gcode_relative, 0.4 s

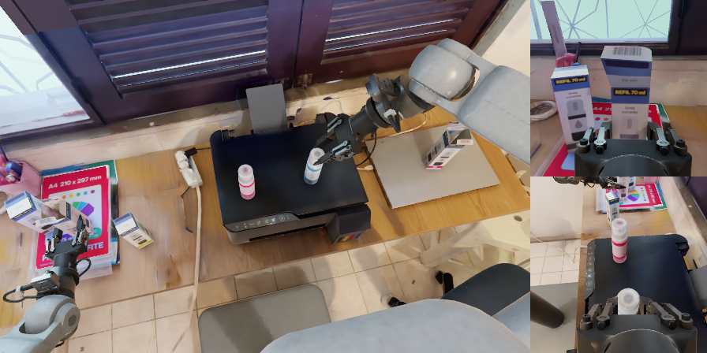R 456 -184 315, 5 57 -82, 100 -8 0, 32. L 521 469 100, 94 8 -33, 9 -100 0, 49. Camera 118 13 985, 42 -10 -90, -22 -97 0

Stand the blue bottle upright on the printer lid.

T1 G91 G1 X-0.1 Y0.4 Z-4.1 A0.0 B0.0 C0.0 S21.6
T2 G91 G1 X-0.3 Y0.4 Z-0.1 A0.0 B0.0 C0.0 S45.3
